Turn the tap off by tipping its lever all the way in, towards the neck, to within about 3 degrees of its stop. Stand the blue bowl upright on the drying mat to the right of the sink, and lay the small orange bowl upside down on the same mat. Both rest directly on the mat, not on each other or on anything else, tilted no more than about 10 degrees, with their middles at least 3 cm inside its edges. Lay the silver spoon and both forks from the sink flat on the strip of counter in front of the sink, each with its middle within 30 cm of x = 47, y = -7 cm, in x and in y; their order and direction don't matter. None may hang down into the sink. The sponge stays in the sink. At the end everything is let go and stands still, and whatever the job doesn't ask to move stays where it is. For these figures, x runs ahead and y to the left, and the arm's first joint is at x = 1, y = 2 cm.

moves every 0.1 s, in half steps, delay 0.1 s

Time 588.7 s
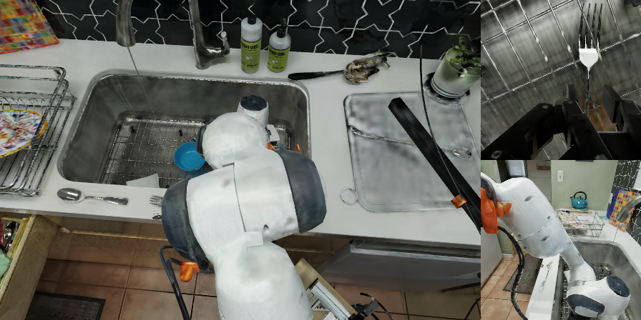C561 R504742369496600493412500548032e501598287

R502526504
R500528506
R500530508
R500532510
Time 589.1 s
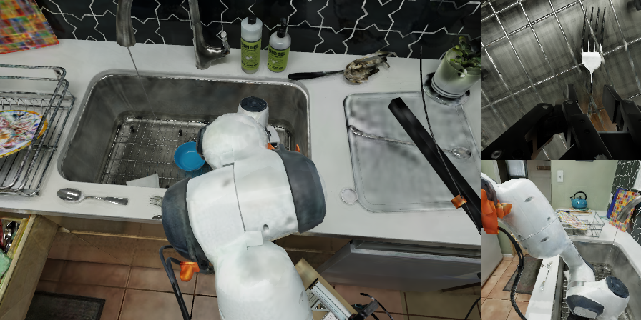C561 R504743368496600492412501548032e501598287

R500532512504500500494
R500532514504500500494
R500532516504500500488
R500532516504500500493
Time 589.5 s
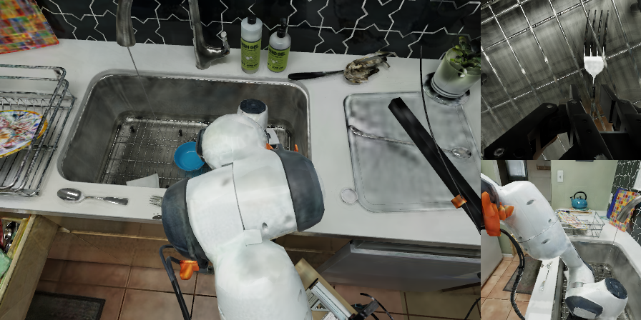C561 R504745367497600491412501548024e500599287

R500532518504500500476
R500532518504500502481
R502530520504500502485
R502530518504500500488
